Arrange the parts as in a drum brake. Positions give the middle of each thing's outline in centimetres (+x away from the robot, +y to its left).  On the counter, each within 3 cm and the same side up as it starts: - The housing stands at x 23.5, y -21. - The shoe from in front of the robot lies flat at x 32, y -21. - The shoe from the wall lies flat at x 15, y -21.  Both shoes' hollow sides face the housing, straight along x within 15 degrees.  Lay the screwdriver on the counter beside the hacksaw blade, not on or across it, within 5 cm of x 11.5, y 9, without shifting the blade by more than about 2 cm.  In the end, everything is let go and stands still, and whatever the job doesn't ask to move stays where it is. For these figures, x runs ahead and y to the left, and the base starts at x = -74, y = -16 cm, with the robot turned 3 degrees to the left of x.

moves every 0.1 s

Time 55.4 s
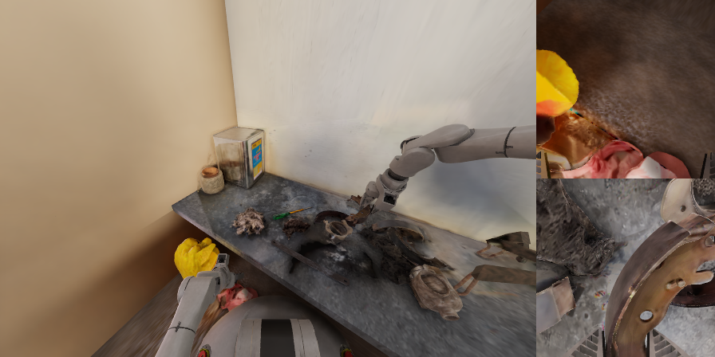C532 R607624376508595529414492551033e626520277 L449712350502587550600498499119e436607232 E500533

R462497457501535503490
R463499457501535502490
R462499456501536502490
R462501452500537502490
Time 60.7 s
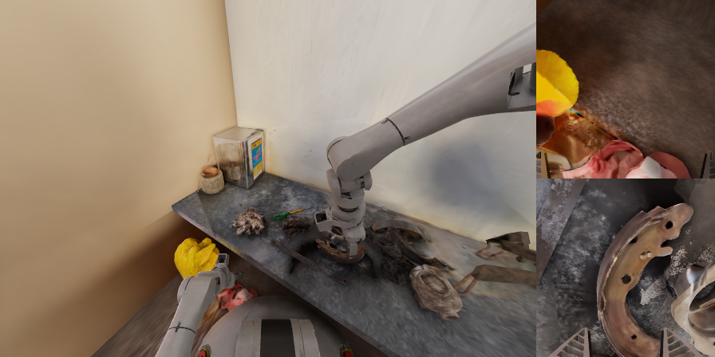C532 R572627338533594512503486599055e595498306 L449712350502587550600498499119e436607232 E500533

R467478536500492509500e494473491
R457487547499490512500e492482496
R453494553498488512500
R453499553497488512500
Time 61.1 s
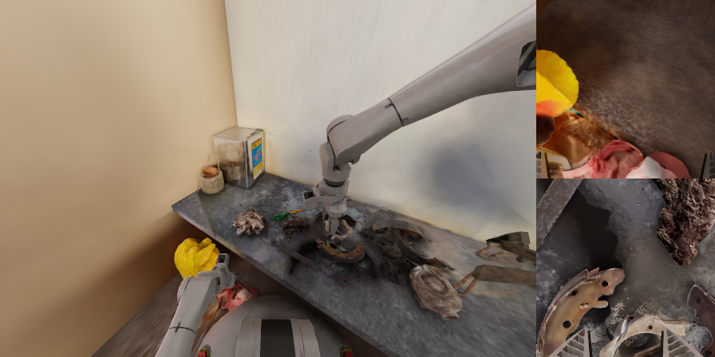C532 R558622354519597514493487599055e593492305 L449712350502587550600498499119e436607232 E500533

R453504550496488512500
R453507549495488512500
R452508549494487512500e486538521
R450507549494487512500e481547524
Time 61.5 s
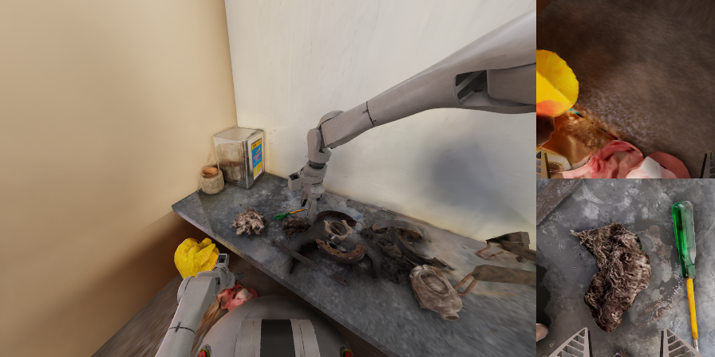C532 R537622379498600509475491596055e587503312 L449712350502587550600498499119e436607232 E500533

R457510541493489511500
R462511536494490509500
R471509526495492506500
R478508517496494505500
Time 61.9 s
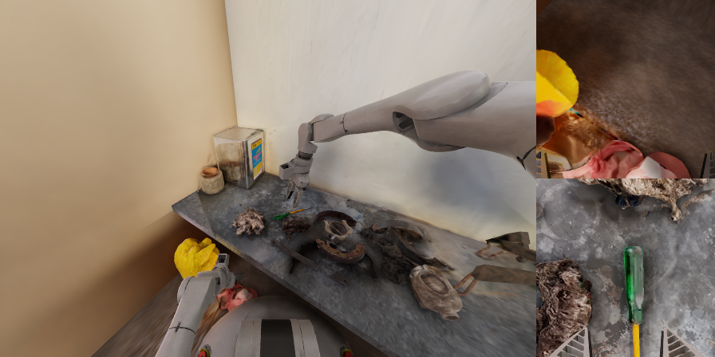C532 R524624393487599501464494593055e577519319 L449712350502587550600498499119e436607232 E500533

R488506507498497503500
R494505501
R497502498
R498501499
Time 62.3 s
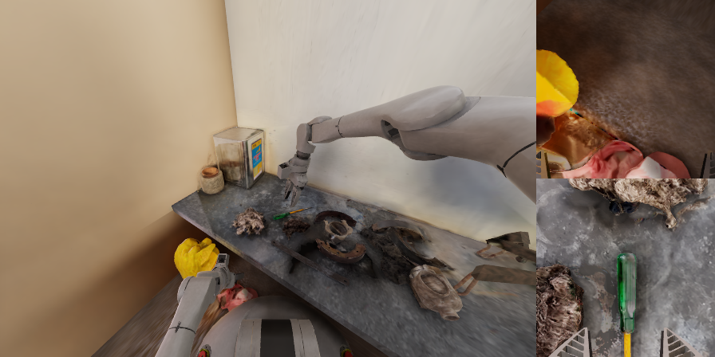C532 R522625394485599500463495593055e574523320 L449712350502587550600498499119e436607232 E500533

R498501499
R498501499
R498501499
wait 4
R489504497500500500491
R478508495500500500491
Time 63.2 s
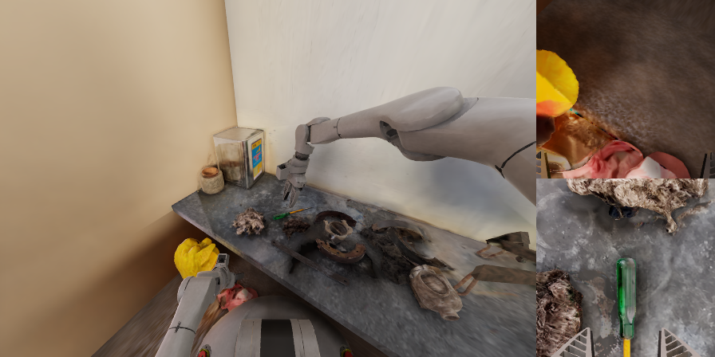C532 R520626393485599500463495593048e573524320 L449712350502587550600498499119e436607232 E500533

R469517491500500500495
R465523489
R474530491
R485534494
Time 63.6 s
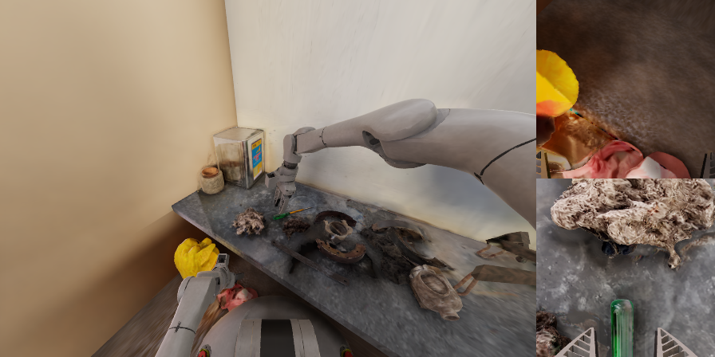C532 R509635390485599500463494593045e567529321 L449712350502587550600498499119e436607232 E500533

R495532497
R499529498
R500522499
R501518499
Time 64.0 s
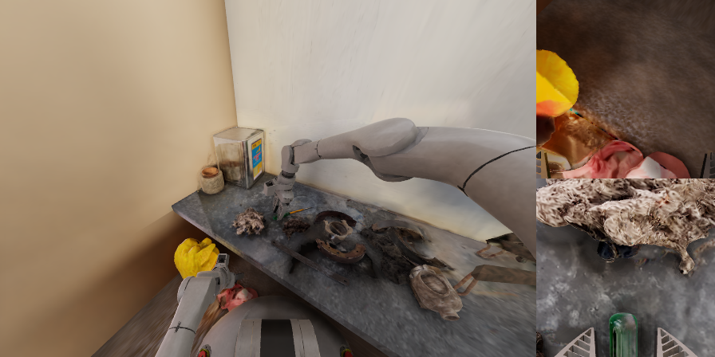C532 R508645390484599500463495593045e564536321 L449712350502587550600498499119e436607232 E500533

R502510499
R502504499
hold
R502501500
R502501501
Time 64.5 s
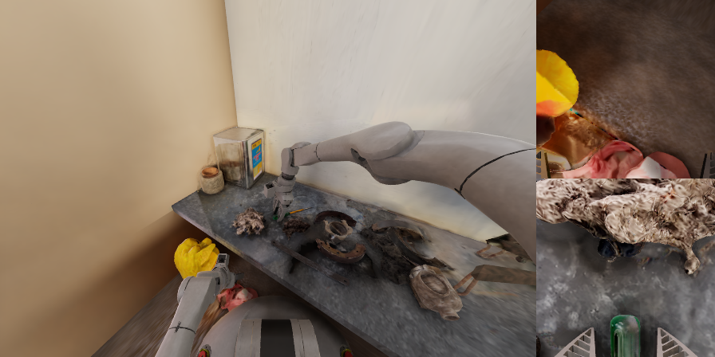C532 R508647390485599500463495593045e564537320 L449712350502587550600498499119e436607232 E500533

hold
hold
hold
hold
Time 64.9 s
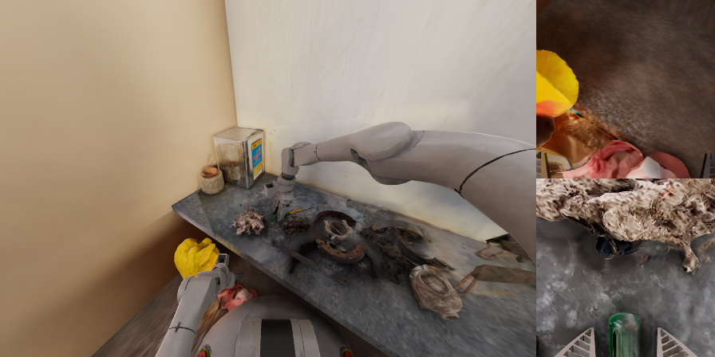C532 R508647390485599500463494593045e563537320 L449712350502587550600498499119e436607232 E500533

R500500499500500500460
R500500499500500500460
R500499500500500500474
R501499501500500500481
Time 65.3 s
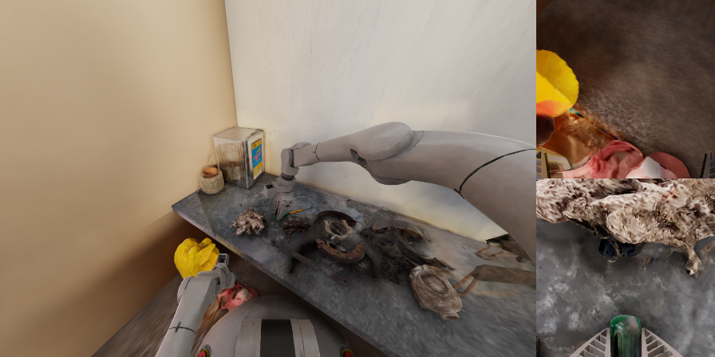C532 R508647390485599500463495593020e563537320 L449712350502587550600498499119e436607232 E500533

R501499501500500500481
R500499500500500500481
R500486499
R500473500
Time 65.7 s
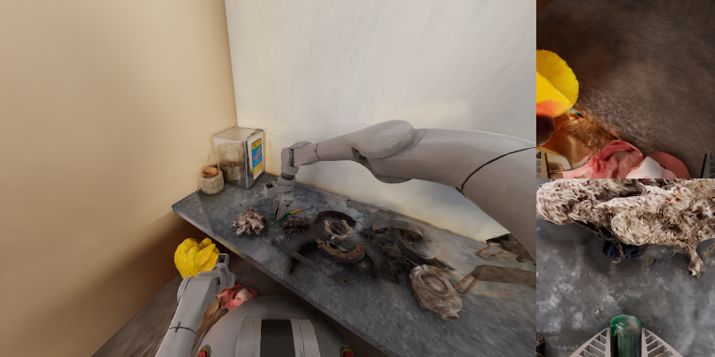C532 R508645389485599499462495592020e564535321 L449712350502587550600498499119e436607232 E500533

R499457502
R497450501501502500490
R490455493501508500490
R486463486501513501490
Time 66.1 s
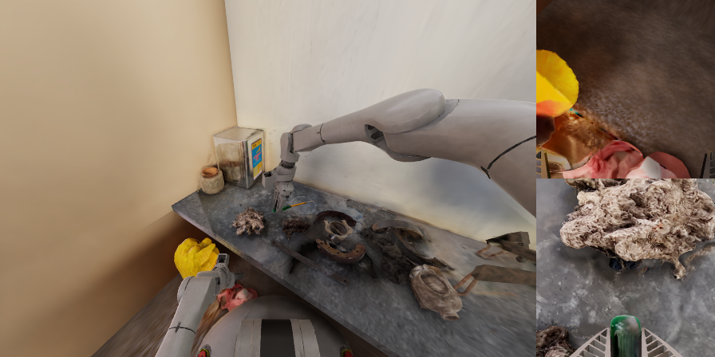C532 R506630386486599499469496595020e567523321 L449712350502587550600498499119e436607232 E500533

R477477471501522500490
R471486461501529500490
R470495452501533499490
R471499450501534498490e487520503
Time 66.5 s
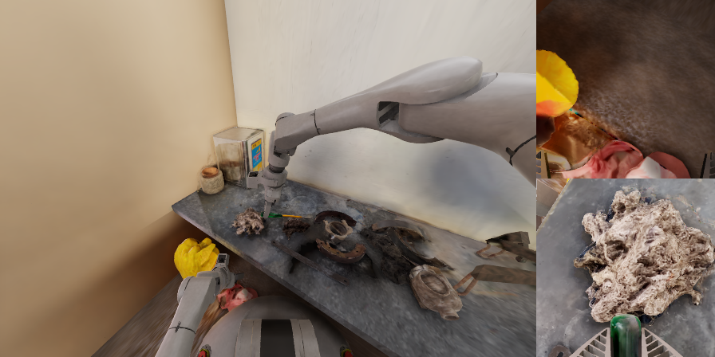C532 R492624371484598508509494599020e566516320 L449712350502587550600498499119e436607232 E500533

R476507450499531497490e482534504
R479515448498530497490
R480522455498525498490e484517501
R480526461499522498490e486511500
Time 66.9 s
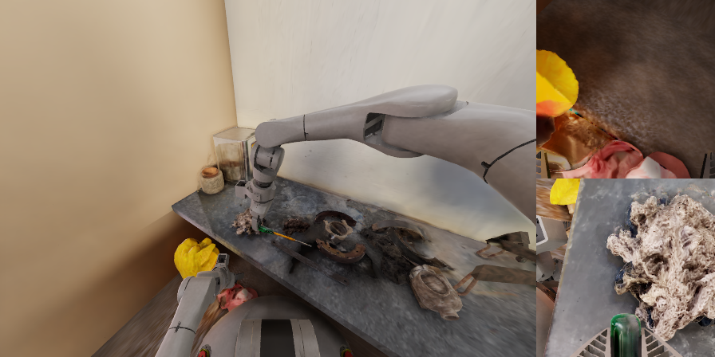C532 R484629356488599510540495592020e561524321 L449712350502587550600498499119e436607232 E500533

R487527475500516498490
R493524489501508499490
R496513496
R498504498
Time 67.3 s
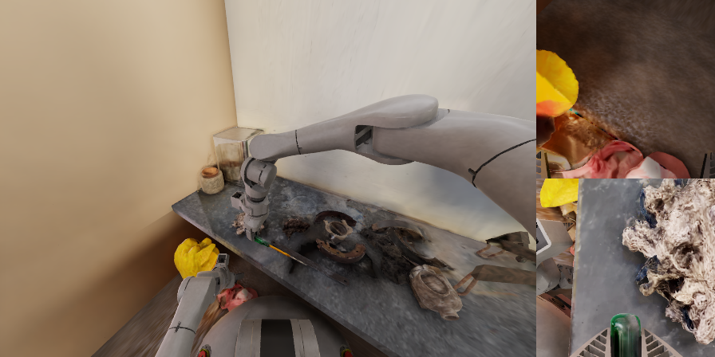C532 R482636352491599512549494587020e559528321 L449712350502587550600498499119e436607232 E500533

hold
hold
R499510501
R498519502
R498521499
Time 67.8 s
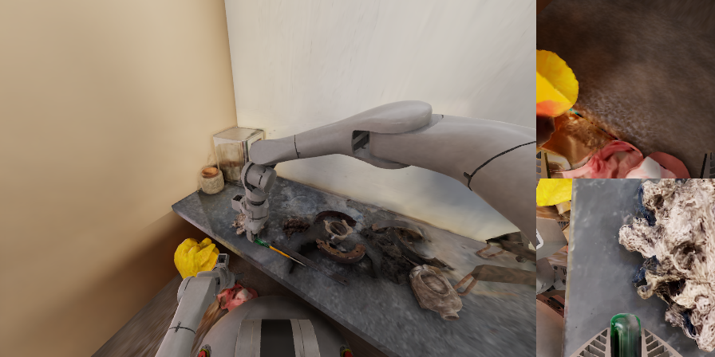C532 R482641353491599512549494587020e558530321 L449712350502587550600498499119e436607232 E500533

R498519498
R498514498
R498510498
R499505499
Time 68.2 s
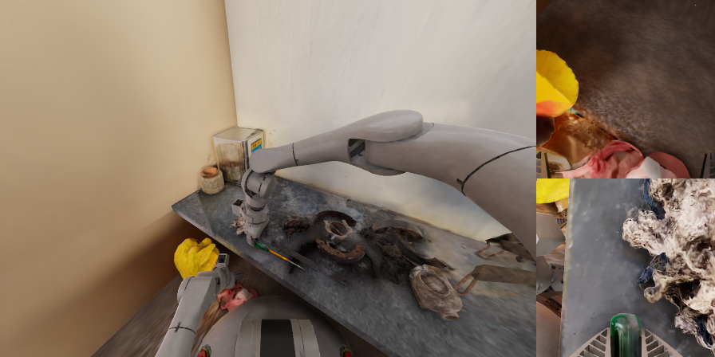C532 R482646352491599512549494587020e558533321 L449712350502587550600498499119e436607232 E500533

R499502499
hold
hold
R499501500499500501519
R499500500499500501519
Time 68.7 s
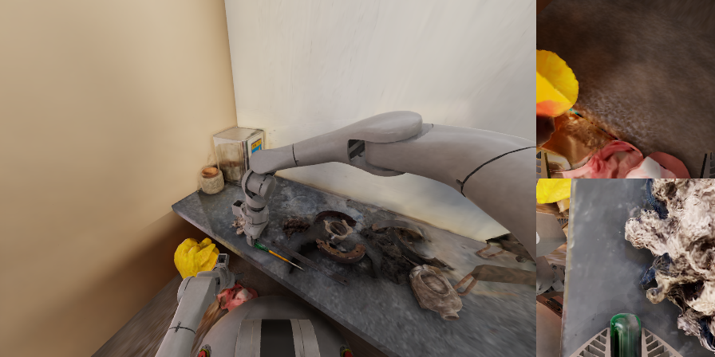C532 R482646352491599512549494587020e558534321 L449712350502587550600498499119e436607232 E500533

R500500500500501500518
hold
hold
hold
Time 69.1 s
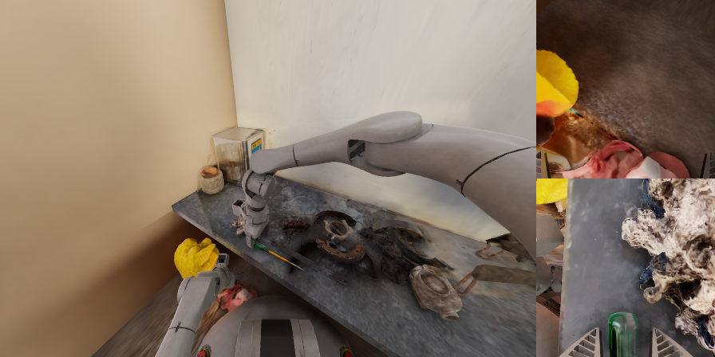C532 R482646352491599512549494587037e558533321 L449712350502587550600498499119e436607232 E500533

hold
R500487499
R500474500
R505452502
R509438501
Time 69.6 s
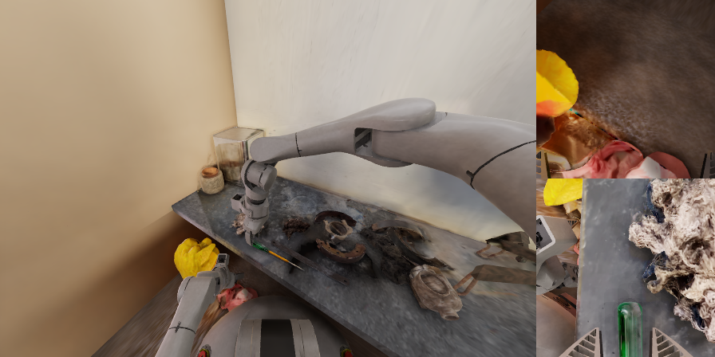C532 R482638350490599510549496587037e559529321 L449712350502587550600498499119e436607232 E500533

R517437499
R523443497
R521458497
R515469499
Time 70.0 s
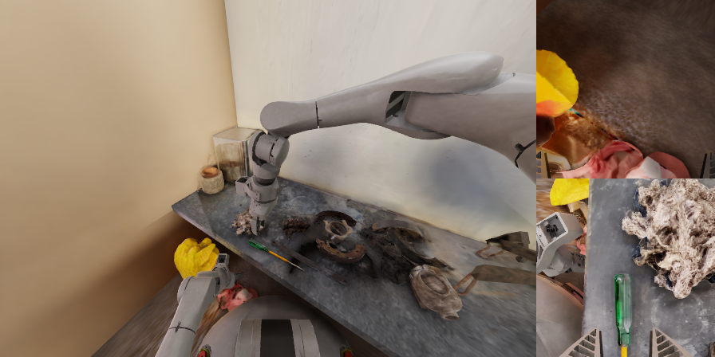C532 R489617347491599510549496587037e567514320 L449712350502587550600498499119e436607232 E500533

R508483501
R503491503e504489497
R501496502e501492498
R501497502
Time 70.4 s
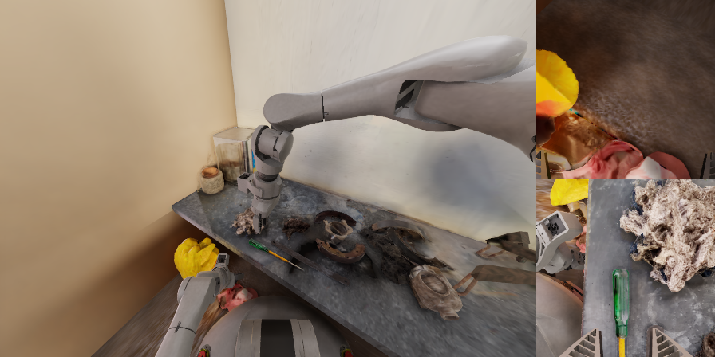C532 R490614347490599511550495587037e569511319 L449712350502587550600498499119e436607232 E500533

R501498502
R501498502
R501498502
R501499502
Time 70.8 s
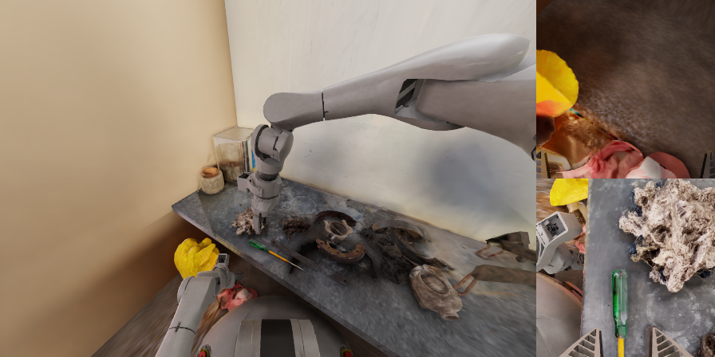C532 R490614347490599511549495587037e569510319 L449712350502587550600498499119e436607232 E500533

hold
hold
hold
hold
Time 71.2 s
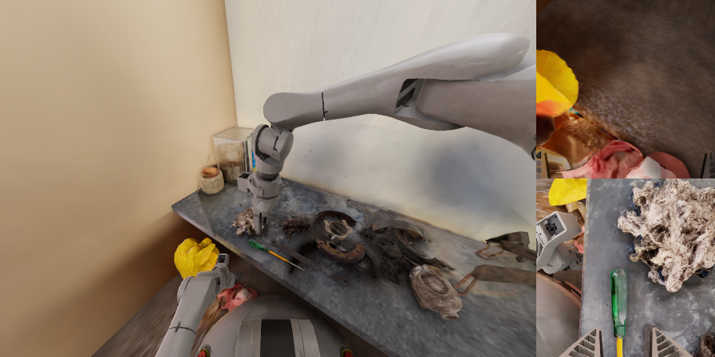C532 R491614347491599511549495587037e569510319 L449712350502587550600498499119e436607232 E500533

hold
hold
hold
hold
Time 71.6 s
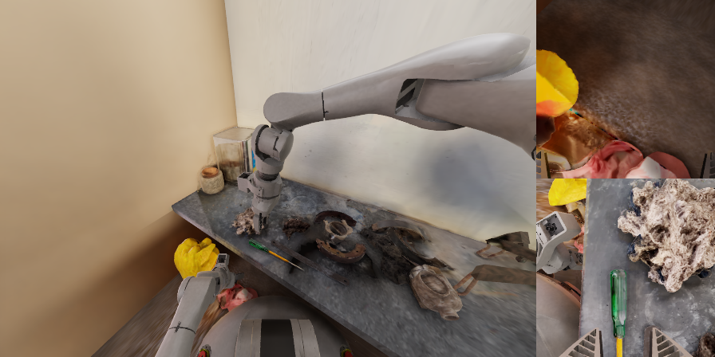C532 R491614347491599511549495587037e569510319 L449712350502587550600498499119e436607232 E500533

hold
hold
hold
hold
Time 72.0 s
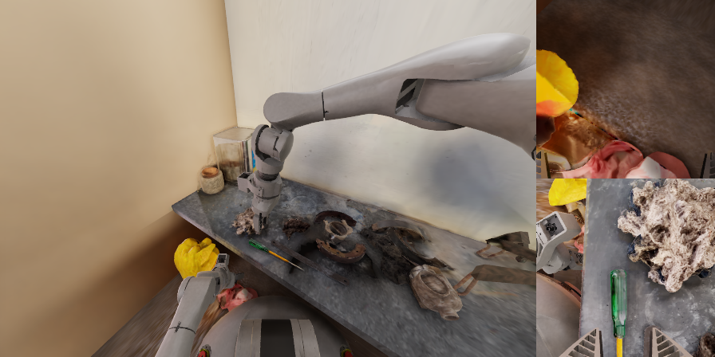C532 R491614347491599511549495587037e569510319 L449712350502587550600498499119e436607232 E500533

done
